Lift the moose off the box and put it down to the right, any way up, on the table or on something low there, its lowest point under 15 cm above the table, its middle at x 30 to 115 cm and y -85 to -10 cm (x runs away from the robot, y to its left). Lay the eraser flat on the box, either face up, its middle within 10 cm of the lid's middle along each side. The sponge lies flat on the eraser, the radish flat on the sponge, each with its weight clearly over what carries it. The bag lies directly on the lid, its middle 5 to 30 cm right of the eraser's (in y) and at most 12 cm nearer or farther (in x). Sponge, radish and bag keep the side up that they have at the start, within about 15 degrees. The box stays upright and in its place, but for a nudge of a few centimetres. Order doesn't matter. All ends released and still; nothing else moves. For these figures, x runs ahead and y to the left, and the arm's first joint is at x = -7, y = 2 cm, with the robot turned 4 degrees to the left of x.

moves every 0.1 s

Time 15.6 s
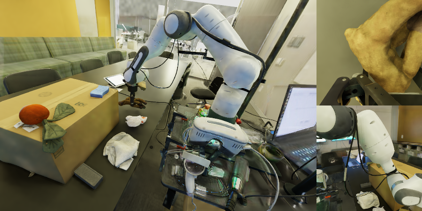C532 R466642469506600498510497401064e528494418

R480507521503501506490
R481507521503501506490
R481506521503501506490
R480503520503501506490
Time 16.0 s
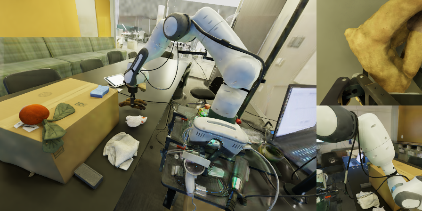C532 R466645470505600498510497401064e528496419

R480501519503501506490
R479498518503501506490
R479497518502501506490
R480497517502501506490
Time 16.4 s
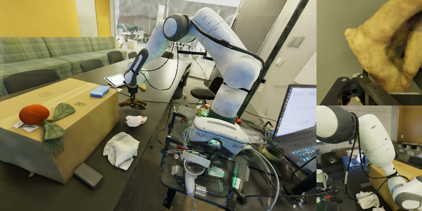C532 R466645470505600498511497401064e528497419

R480497517502501506490
R483498515502501505490
R488500510501501503490
R492501505
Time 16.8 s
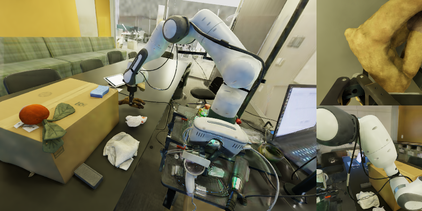C532 R462644474501600500510500400064e528499420

R496501501
hold
R501499498
R502498499
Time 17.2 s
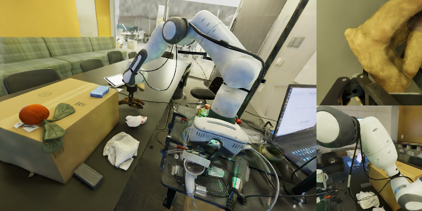C532 R461645474500600500510500400064e527500420

R502498499
R502498499
R502498499
R502498499
R502498499
R502498499
R502498499
R502505499
R502512498
R502518498
R502522498
R500523500
R497519502
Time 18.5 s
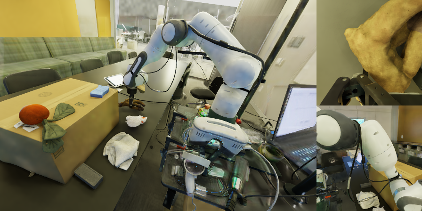C532 R463649473501600498510498400064e527502421

R495516504
R494515505
R494515505
R494516505
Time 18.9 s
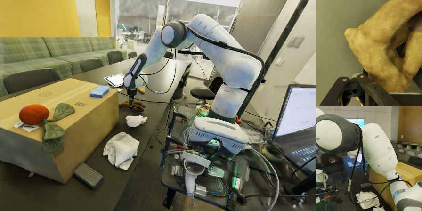C532 R463651473502600498510498400064e527504421

R494516504
R494513504
R494510504
R494508504502499501521
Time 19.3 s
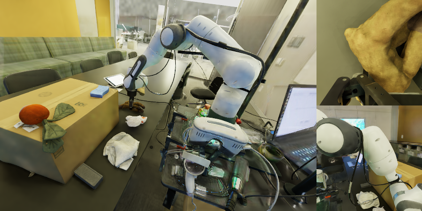C532 R463654473502600498510498400064e526506421

R495507504502499501521
R496506503502499501521
R498505502501500500514
R499503502501500500506
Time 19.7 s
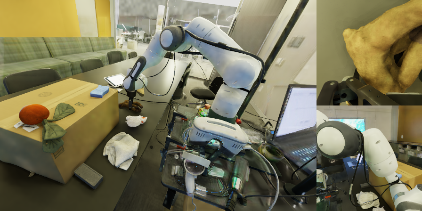C532 R461655473500600499510499401085e526508421

hold
hold
hold
hold
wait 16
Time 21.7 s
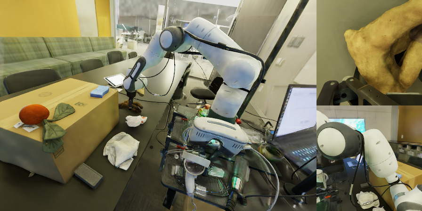C532 R461656474500600500510500401085e526508421

R502486499500501500500
R503473498500502501500
R505450497500504502500
R508432495499505503500
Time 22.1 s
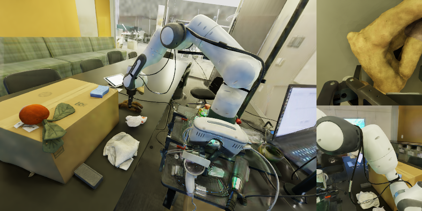C532 R460649475499600501508501400085e527503420

R515425481499507504500
R522426466498508505500
R527446452497508505500
R529465443496507505500
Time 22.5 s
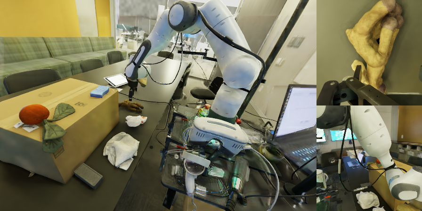C532 R462631471495600503502503400085e531486416

R530480440497506504500
R524489454497505503500
R521493456498505503500
R517493456498505504500
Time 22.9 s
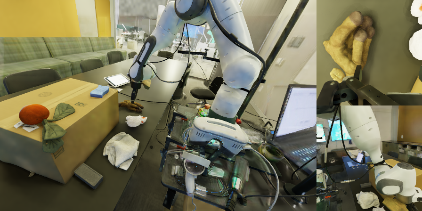C532 R470628456492600501497501400085e535476411

R516493453499505504500
R513493461499504503500
R510493459499505503500
R507493457499505504500
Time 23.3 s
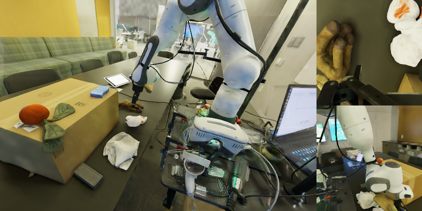C532 R473627444490599502493501400085e536472407

R506494453499506504500
R505495462499505503500
R503496461499505503500
R500496460499505503500
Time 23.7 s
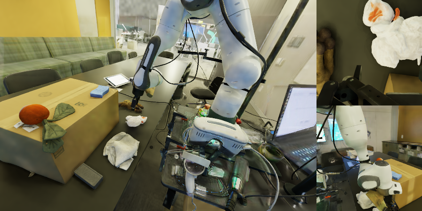C532 R475628433487599502490500401085e535470404

R498498455499505503500
R498498464499504502500
R495499463500504502500
R493499462500505503500
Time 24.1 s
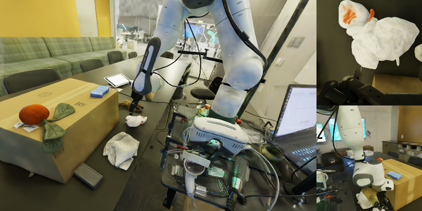C532 R474628420485599502486500401085e533469398

R491500457500505503500
R493500466500504502500
R491502465499504502500
R489504464499504503500
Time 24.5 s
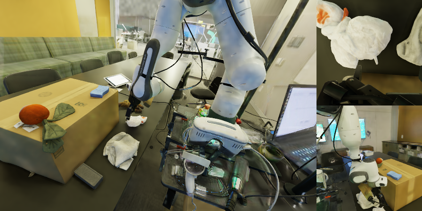C532 R472629408482598502483499401085e530469392

R487506461500505503500
R490507468500504502500
R489509465500504502500
R487510464500505502500
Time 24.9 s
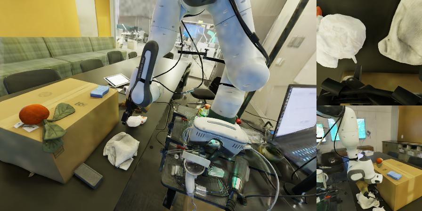C532 R469629396480598502480498402085e527470386

R486511462500506502500
R487511470500505502500
R485511469500504502500
R483512468500505502500
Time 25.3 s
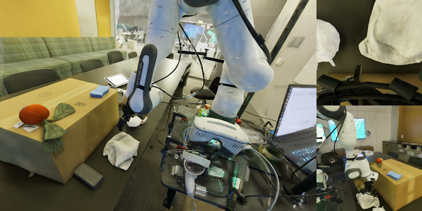C532 R467630386478598503477498403085e525471379

R480513464500505502500
R481513471501504502500
R481514469501504502500
R480514467501505503500
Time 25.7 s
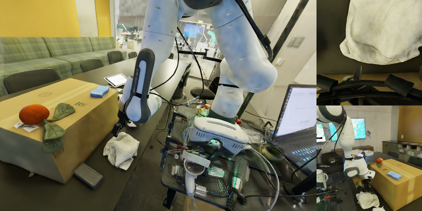C532 R464632375477597503474497403085e522473371

R479515463500506503500
R481514470500505502500
R481514468500505502500
R480515467501505502500
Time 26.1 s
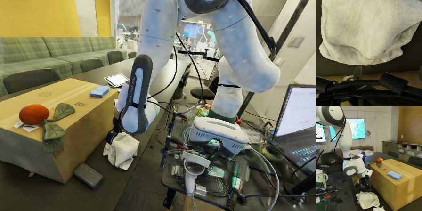C532 R460634363474596504470496405085e521477360

R479515462501505503500
R482515468500504502500
R482516465500504502500
R482516465500505502500
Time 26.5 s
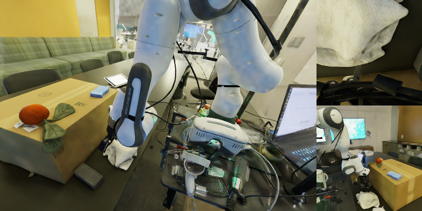C532 R456635352471596505467496406085e521480349

R480516462500506502500
R483516467500505501500
R483517464500504501500
R484517465499504500500
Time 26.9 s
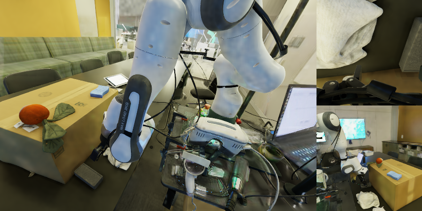C532 R452637342469595507464495407085e523484338

R484517467499504500500
R485516469499504500500
R487515476500503500500
R489515480500503500500
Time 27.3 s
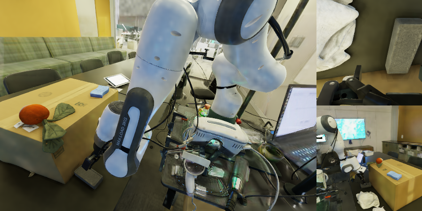C532 R449638333467594508461494408085e526488329

R491514483
R492514486
R493513487499502499500
R494513488499502499500
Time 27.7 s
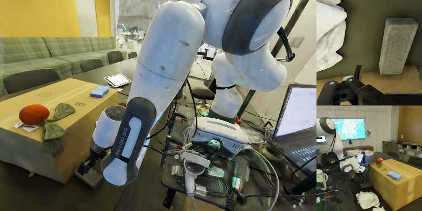C532 R448639329466594509460494408085e528490324

R494512488499502498500
R495512488499502498500
R495512488
R497512490
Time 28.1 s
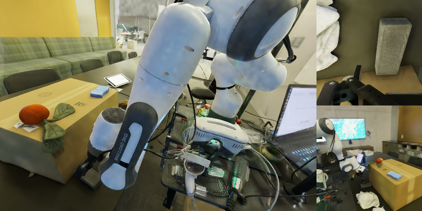C532 R447639327466594509459494409085e530491321

R498512493
R498512496
R498511497
R498511497
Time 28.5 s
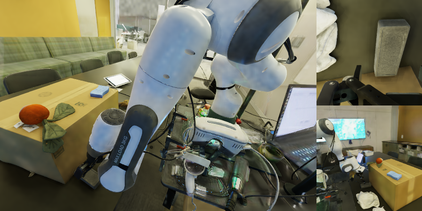C532 R447640327466594509459494409085e530492321

R498509497
R499506497
R499503499
hold
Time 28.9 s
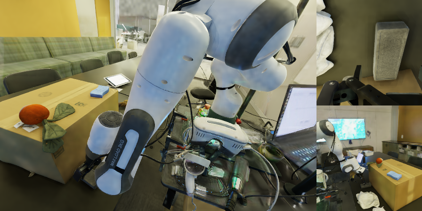C532 R446642326468594509457494410085e530495320

hold
hold
hold
hold
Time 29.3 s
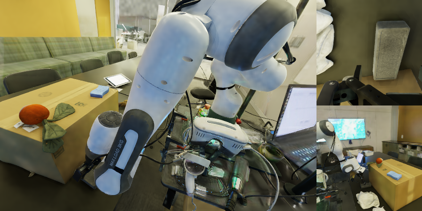C532 R446642326467594509458494409085e529495320

R502499500
R502499500
R502499500
R502499500
R502499500
R495507500500500503481
R489515500501500506480
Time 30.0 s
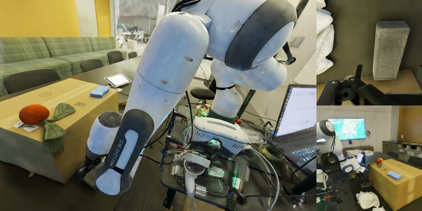C532 R446643326467594509459494409077e529495320

R488515500501500506484
R487522501502499506493
R488524501501499505500
R488525500501500505500
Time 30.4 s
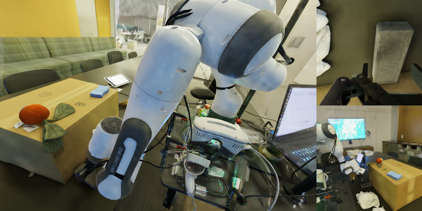C532 R445647326464593510459494409065e527500320

R489521500501500504500
R489519500500500504500
R490516499500500504500
R491515499500500503500
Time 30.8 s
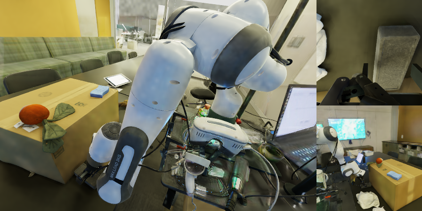C532 R444651326463592510459494409065e526504320

R492515499
R492515499
R493515499
R493512499
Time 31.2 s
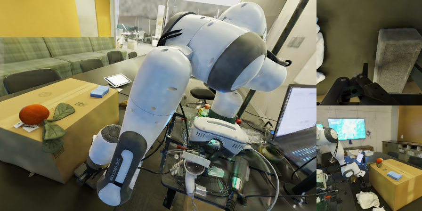C532 R444654326463592510460494409065e525507319

R493509499
R494507499499500503500
R494505499499500503500
R494505500
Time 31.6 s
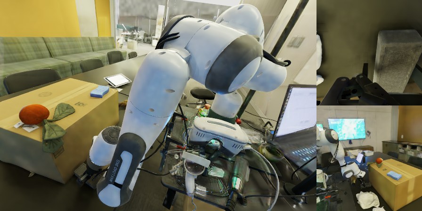C532 R443655326462592510459493409065e525508320

R495504500
R496503500
R498502499
hold
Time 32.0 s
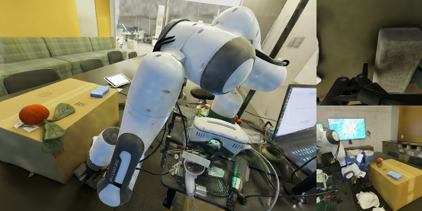C532 R442656326461592510460493409065e523509321

hold
hold
hold
hold
hold
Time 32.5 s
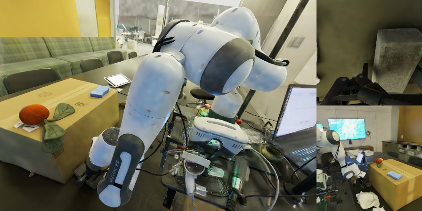C532 R442656326461592510460493409065e523510321

R501499500500501500460
R501499501500501500460
R501499501500501500460
R501499501500500500460
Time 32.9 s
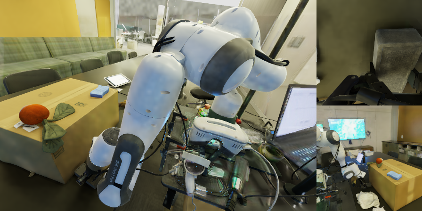C532 R442656326461591510460492409046e523510321

R501499501501500500460
R501499501501500500460
R501499501501500500460
hold
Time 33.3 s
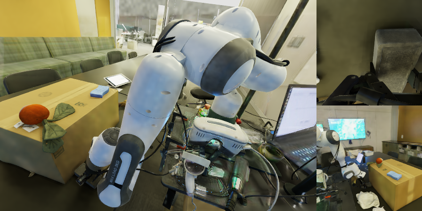C532 R441656326460591510460492409046e523510321

hold
R502501501
R502501501
R502501501
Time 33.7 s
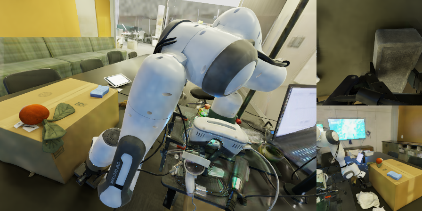C532 R441656326460591510460493409046e524510320

R502501501
R506487499
R509474498
R516451497
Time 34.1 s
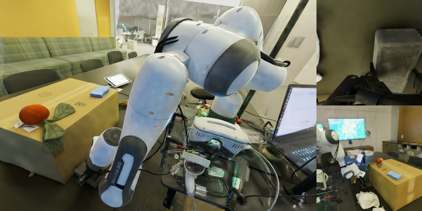C532 R442654326460591511460494409046e525507319

R522431495
R526416497
R524433498498500497490
R528432502498500497490
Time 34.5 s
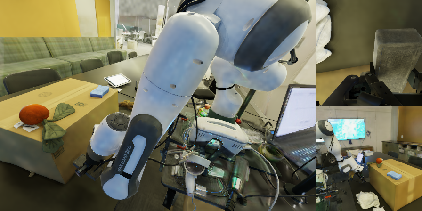C532 R445636325459590511459493409046e533492318

R529431508498500497490
R529424513499500497490
R530418513498499497490
R532415511498499497490
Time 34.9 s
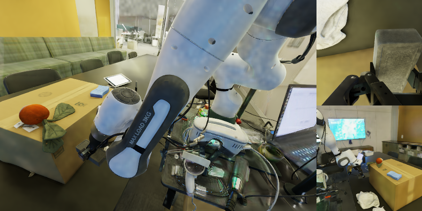C532 R449615330459590513459494409046e546476318

R534416509497499497490
R535418508497498497490
R535423507497498497490
R529447504497498497490
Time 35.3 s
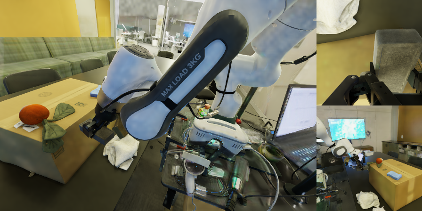C532 R454592333459590513458494409046e565462320

R527452504497498497490
R519468502498498498490
R512456507
R508444509
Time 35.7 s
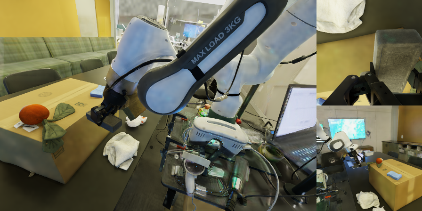C532 R461577337461591512458494410046e579454326

R492448514499494500490
R478459517500490500490
R466472521501486500490
R469482514501487500490
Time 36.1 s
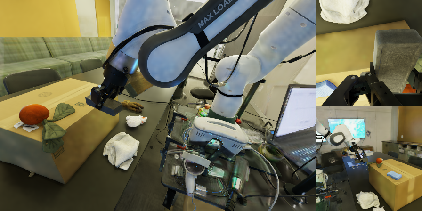C532 R459566343461591511462495408046e584451331

R461488512499487500490
R453492510499486500490
R445494512499484501490
R449491508499486502490
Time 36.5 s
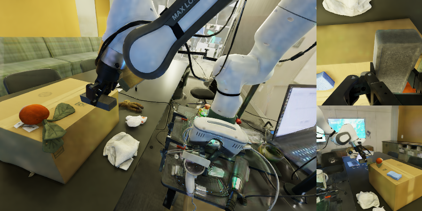C532 R451568349463593510469498405046e574450336

R446488509498486503490
R444487509498485504490
R441488511499484504490
R449487510500486504490
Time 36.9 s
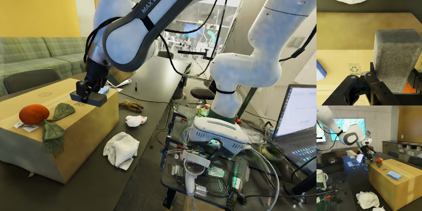C532 R439569354463593506478497402046e562450343

R448486511500486504490
R448488510500486504490
R445491512500485503490
R452493512501487502490
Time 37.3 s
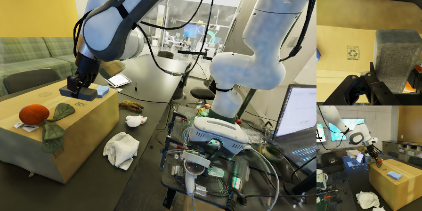C532 R430568358461592501487496401046e555452346

R451496515502487502490
R448498515502487502490
R444500516502486502490
R450500514502488502490
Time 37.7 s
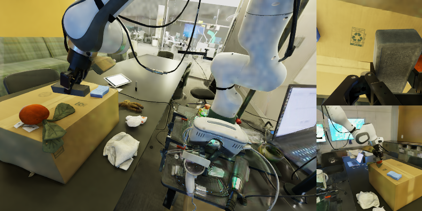C532 R418568364461592498498497400046e545456348

R449500516503487502490
R449501514502487502490
R450500513502487502490
R453500513501489502490
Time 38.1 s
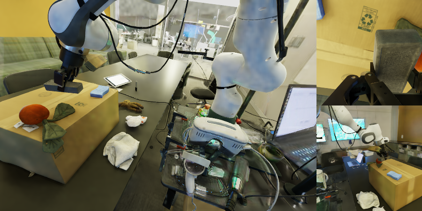C532 R409569368462592496505498400046e538461349

R460499510501490502490
R464499507501491502490
R468499505501492502490
R470498504501492503490
